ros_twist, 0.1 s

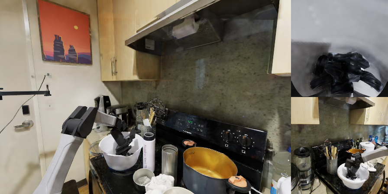R 429 134 38, 34 -36 -87, -71 -70 1, 53. Camera 11 -435 517, 73 67 -12, 67 -74 0

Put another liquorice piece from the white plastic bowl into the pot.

twist: {linear: {x: 0.001, y: -0.003, z: -0.001}, angular: {x: 0.00, y: 0.00, z: 0.00}}
gripper: {position: 0.053}
